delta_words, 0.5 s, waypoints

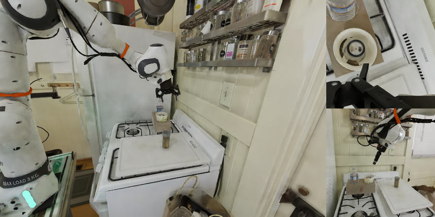R 54 211 792, 26 90 36, 97 -22 -14, 87. Camera 470, 1 32 95, 100 -5 0

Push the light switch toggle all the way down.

R right 91 up 55 near 127 tipnear 2 ccw 15 tipright 36
